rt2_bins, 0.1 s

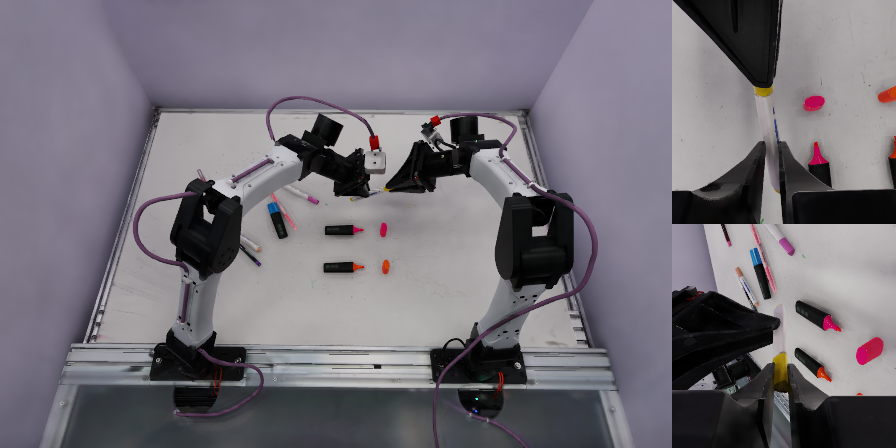R 383 -126 154, 23 80 -56, -1 -57 -82, 12. L 379 -65 133, -1 -82 -58, -99 7 -8, 11. Camera -157 2 954, 48 1 -88, 1 -100 0

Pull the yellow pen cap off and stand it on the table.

0 130 121 131 128 127 126 255 129 151 109 154 137 138 255
